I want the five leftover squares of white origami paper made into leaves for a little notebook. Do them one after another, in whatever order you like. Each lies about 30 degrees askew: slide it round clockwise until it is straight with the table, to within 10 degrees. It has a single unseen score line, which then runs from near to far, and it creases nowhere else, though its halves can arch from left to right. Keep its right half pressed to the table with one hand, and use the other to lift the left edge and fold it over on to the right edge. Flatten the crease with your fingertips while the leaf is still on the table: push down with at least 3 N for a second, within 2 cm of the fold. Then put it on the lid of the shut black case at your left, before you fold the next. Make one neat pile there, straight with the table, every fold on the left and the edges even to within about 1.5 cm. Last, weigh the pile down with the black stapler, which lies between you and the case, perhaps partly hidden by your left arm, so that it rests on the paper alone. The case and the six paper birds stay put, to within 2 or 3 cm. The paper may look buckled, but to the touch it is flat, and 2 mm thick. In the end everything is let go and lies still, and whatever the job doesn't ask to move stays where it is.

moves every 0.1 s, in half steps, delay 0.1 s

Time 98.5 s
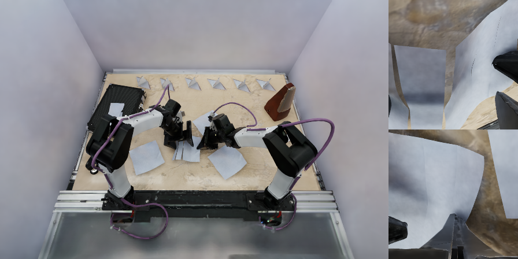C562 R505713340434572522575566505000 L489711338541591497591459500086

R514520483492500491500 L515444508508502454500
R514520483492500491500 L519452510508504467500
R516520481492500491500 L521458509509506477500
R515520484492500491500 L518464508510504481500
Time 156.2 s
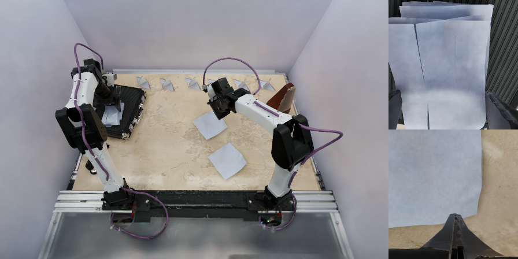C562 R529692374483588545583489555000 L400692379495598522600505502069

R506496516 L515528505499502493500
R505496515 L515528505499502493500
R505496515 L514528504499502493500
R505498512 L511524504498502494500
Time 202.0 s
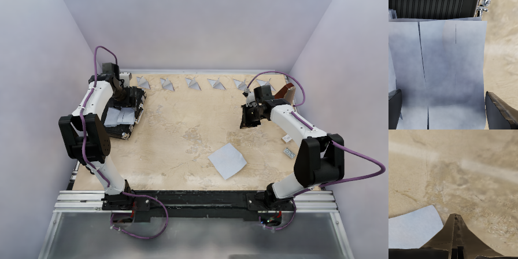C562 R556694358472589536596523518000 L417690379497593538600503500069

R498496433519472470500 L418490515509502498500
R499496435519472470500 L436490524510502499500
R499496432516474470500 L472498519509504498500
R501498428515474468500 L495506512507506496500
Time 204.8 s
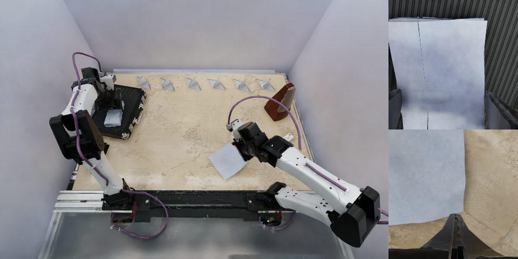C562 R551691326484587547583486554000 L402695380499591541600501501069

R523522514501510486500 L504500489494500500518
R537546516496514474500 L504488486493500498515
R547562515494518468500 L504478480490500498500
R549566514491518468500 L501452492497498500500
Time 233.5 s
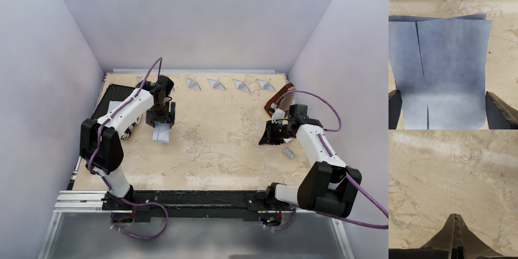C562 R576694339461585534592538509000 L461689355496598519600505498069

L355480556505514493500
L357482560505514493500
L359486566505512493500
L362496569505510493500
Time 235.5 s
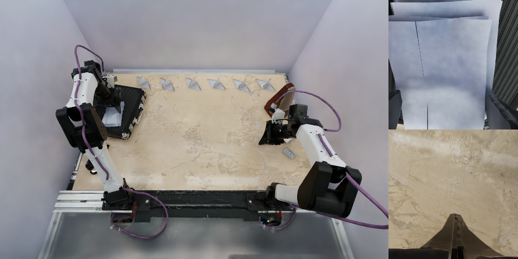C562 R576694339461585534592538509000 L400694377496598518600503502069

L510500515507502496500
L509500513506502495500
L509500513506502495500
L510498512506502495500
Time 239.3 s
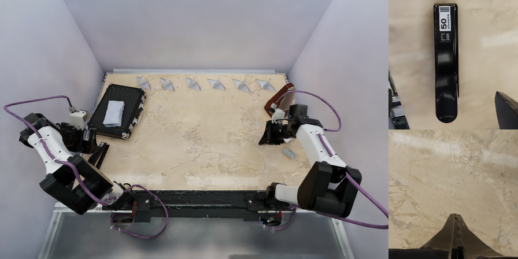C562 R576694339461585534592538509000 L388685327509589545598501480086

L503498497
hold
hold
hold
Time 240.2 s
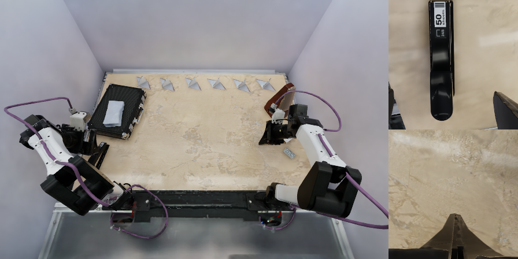C562 R576694339461585534592538509000 L389686325509589544598500481082

L474592509476498515486
L477602510479498513493
L478594508485496510495
L480586507489496509500
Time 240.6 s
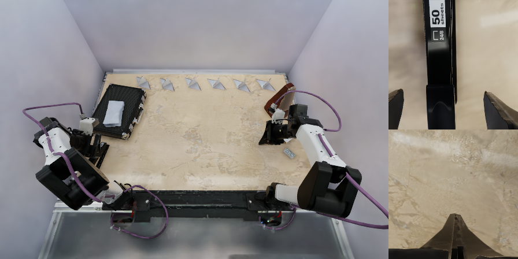C562 R576694339461585534592538509000 L389700324508594533598499479067

L481570509495496510500
L482560510498498510500
L484548509498498510500
L487542509497498508500
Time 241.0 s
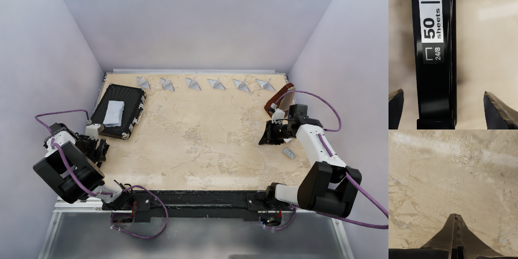C562 R576694339461585534592538509000 L389709323508595530598498480067

L488532505495498507500
L491526505495498507500
L491518505497498505500
L493514504497498505500
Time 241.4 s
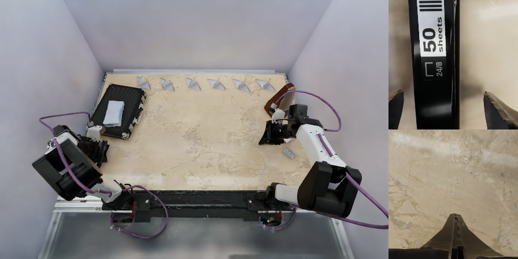C562 R576694339461585534592538509000 L388714323508595530598498480067

L493512504497498505460
L494510502495498504460
L494510502495498504460
L494510502495498504476
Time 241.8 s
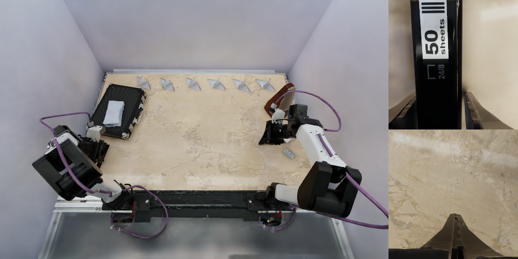C562 R576694339461585534592538509000 L388714323507595530598499480034

L494510502495498504476
L494510502495498504476
L503502492492498499490
L514492483486498496490
L514466480485498495490
L514440483488498495490
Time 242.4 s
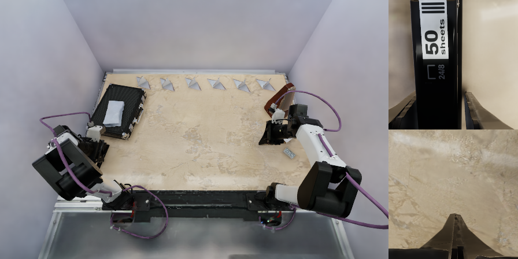C562 R576694339461585534592538509000 L388714323508595529598498480034

L506408489490498498490
L494384502
L485376510502498509490
L488380508502500509490
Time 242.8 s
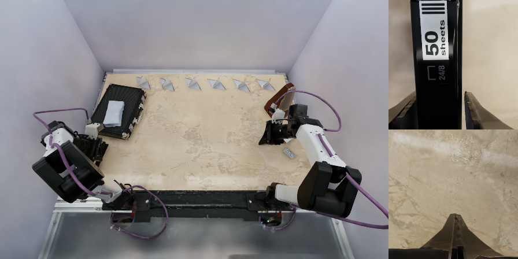C562 R576694339461585534592538509000 L390706321511596525598493481034

L491400505502500509490
L493412504502500509490
L494438502501498507490
L494456502501500507490
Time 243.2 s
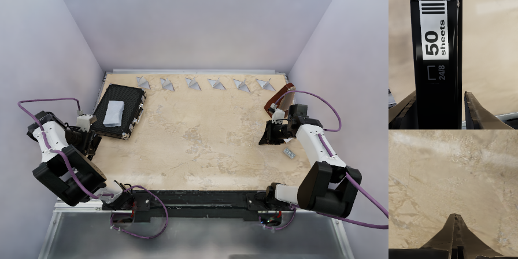C562 R576694339461585534592538509000 L388692324508596527598497480034

L496468501501500507490
L496474501501500507490
L493474504502500509490
L491474505504500510490
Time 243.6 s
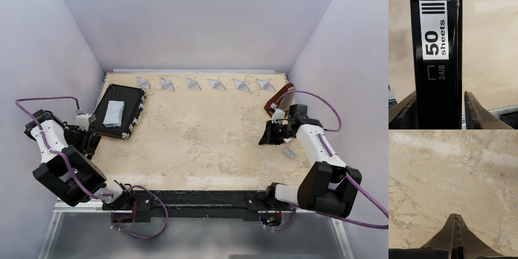C562 R576694339461585534592538509000 L388690323509596526598496480034

L491474508505500509490
L494480505504498507490
L497490503
hold
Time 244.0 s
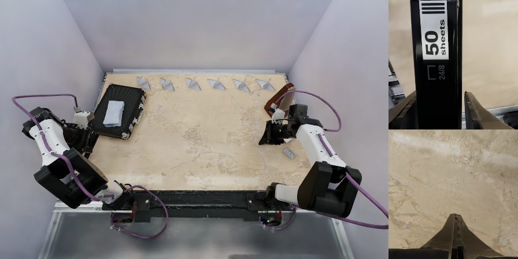C562 R576694339461585534592538509000 L387687324505596528598500480034

L500504500
L500504500
L500504500
L500504500
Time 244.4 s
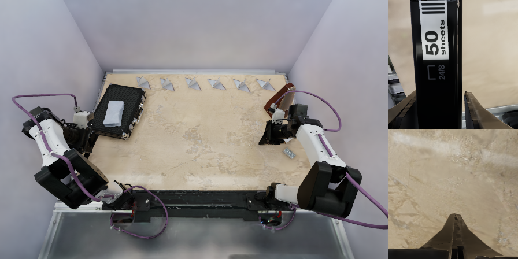C562 R576694339461585534592538509000 L387687324504596528598501481034

L500504500
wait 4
L502502524499490498490
L506502547499480498490
L515500585499478498490
L516496613501478502490
L517492630503478503490
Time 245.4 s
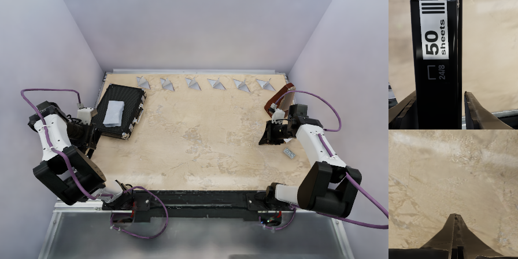C562 R576694339461585534592538509000 L390687330505597526599498485034

L518492635504476505490
L520492633503476503490
L520492631503476503490
L520492633503476503490
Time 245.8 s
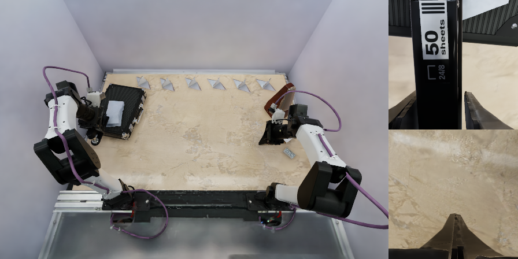C562 R576694339461585534592538509000 L395687348504597525600499490034

L520492633504478505490
L516496629507484505490
L513502619510488505490
L506520571505490503490
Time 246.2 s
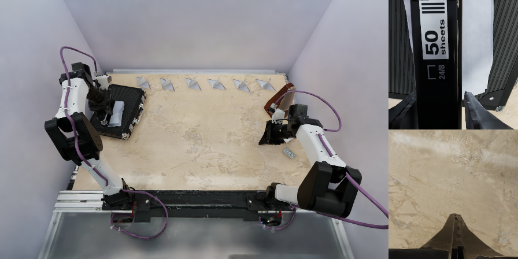C562 R576694339461585534592538509000 L399686370500596528600501497034

L501538531500492503490
L494538505498492501490
L493536501
L494530502
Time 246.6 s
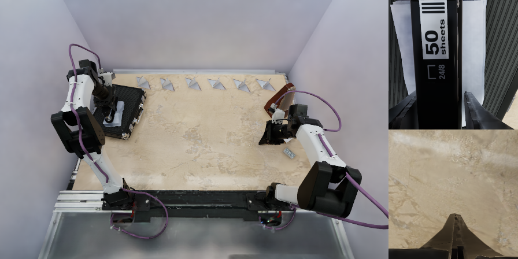C562 R576694339461585534592538509000 L401690378500596528600501500034

L492524507
L491516508503498503490
L491514508
L491514505
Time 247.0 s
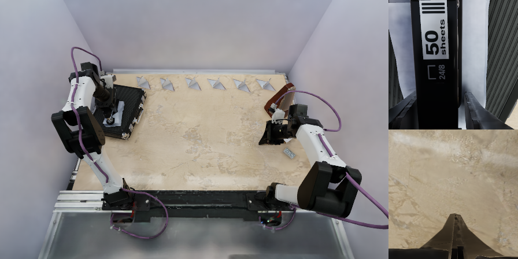C562 R576694339461585534592538509000 L401692377500596528600500500034

L493514504
L493514504
L493514504
L494512502
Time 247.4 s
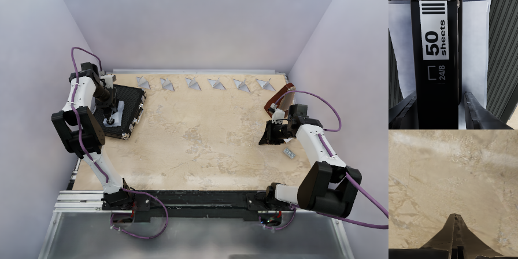C562 R576694339461585534592538509000 L401693378499596528600501500034

L494508500
L496508501
L496508501
L496508501
L496508501
L498508501
L498508501
L498508501
L496508501
L497508503
L498508501
L499508496497500500537
L501510489493500498537
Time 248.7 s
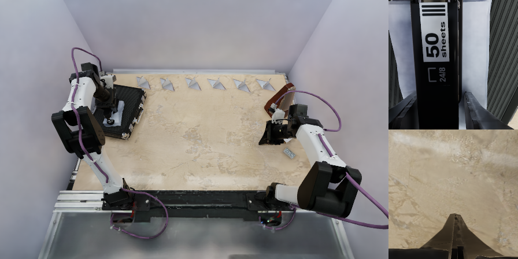C562 R576694339461585534592538509000 L401693378499596528600501501034

L503496482490500498533
L508478475486500496500
L505444496497502497500
L500412521509502498500
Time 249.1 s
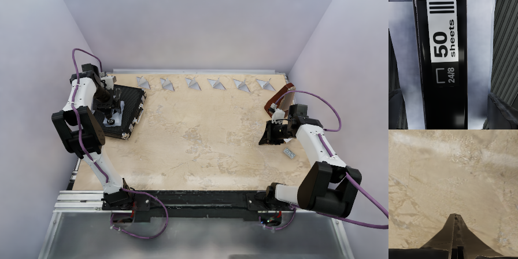C562 R576694339461585534592538509000 L401694377498596527600502501070

L499382520526500499508
L501374502533498498508
L527378467530496495513
L543362452534494497508
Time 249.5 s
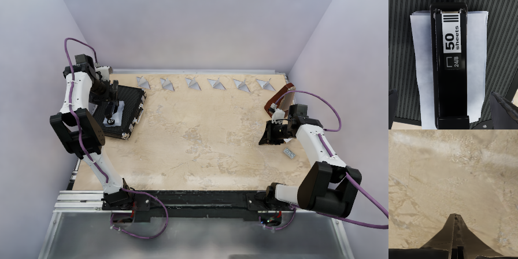C562 R576694339461585534592538509000 L400682381497593536600503501078

L569366446534496497508
L589382447530500498500
L600412453523504496500
L592432460516504497500
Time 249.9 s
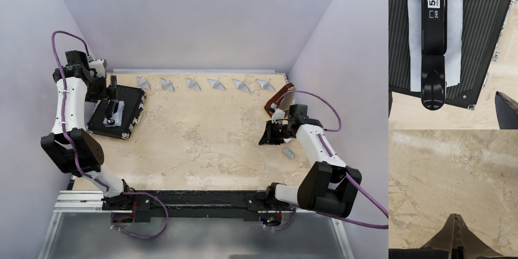C562 R576694339461585534592538509000 L408665373495586550600503504086

L566450469510502496500
L546456474509500498500
L529468478
L517476480
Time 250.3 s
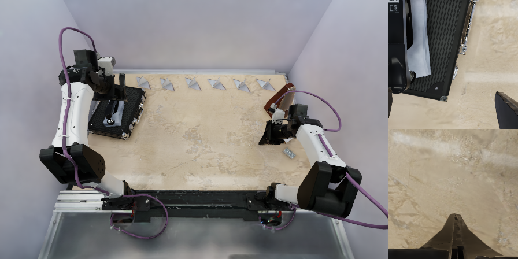C562 R576694339461585534592538509000 L418659370498583555600501501086

L510480484
L508480485
L508480485
L507482486
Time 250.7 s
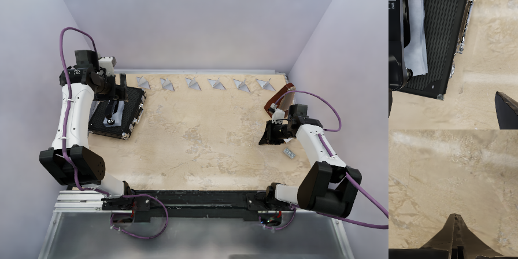C562 R576694339461585534592538509000 L419658370498583556600501502086

L505484488
L503490492
L502496496
hold
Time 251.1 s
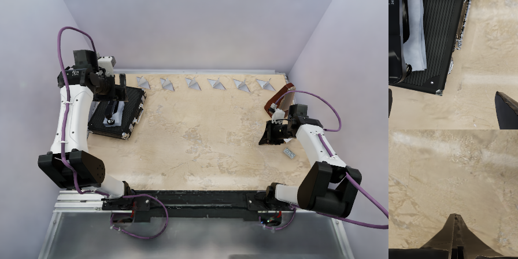C562 R576694339461585534592538509000 L420656368498583556600501502086

L501496504
L500496506
L500496506
L500498506
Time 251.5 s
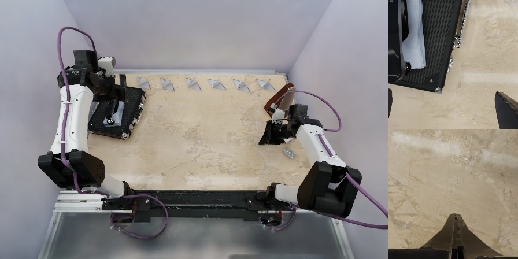C562 R576694339461585534592538509000 L420656368498583556600501502086

L498500504
L498500504
L500502503
hold
L500502503
L500504503
R500500500500500500540 L500502503
R500500500500500500540
R500498500500500500540
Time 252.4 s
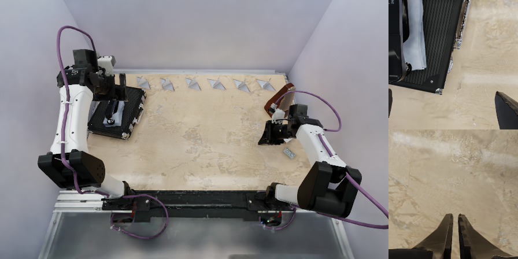C562 R576694339461585534592538509022 L420656368498583556600501502086

R500500500500500500540 L500502503
R500500500500500500540
R500500500500500500531
R500500500500500500510
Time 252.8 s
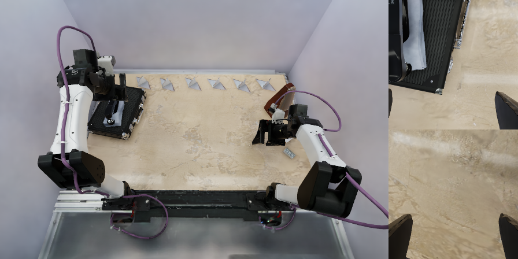C562 R576694339461585534592538509076 L420656368498583556600501502086

hold
hold
hold
hold
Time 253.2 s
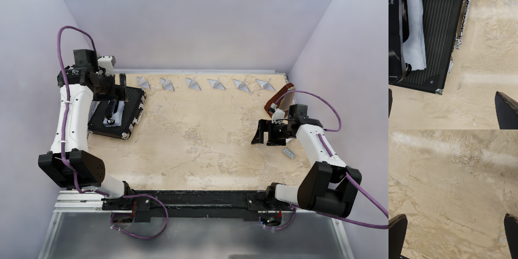C562 R576694339461585534592538509085 L420656368498583556600501502086

hold
hold
hold
hold
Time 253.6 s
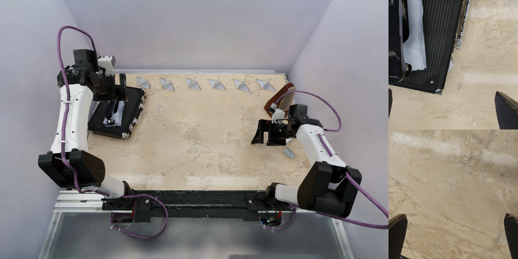C562 R576694339461585534592538509085 L420656368498583556600501502086

hold
hold
hold
hold
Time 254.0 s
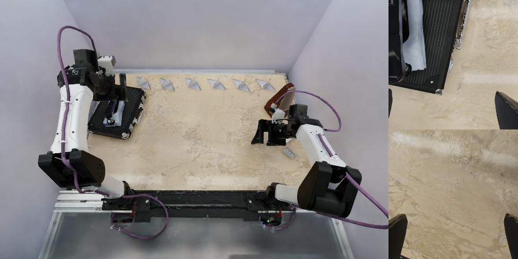C562 R576694339461585534592538509085 L420656368498583556600501502086

hold
hold
hold
hold
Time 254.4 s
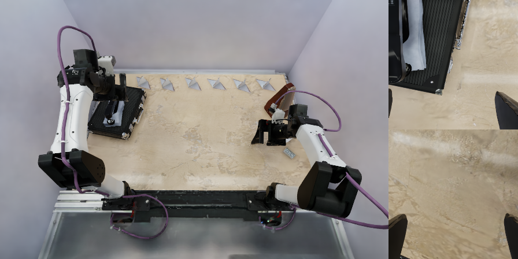C562 R576694339461585534592538509085 L420656368498583556600501502086

done
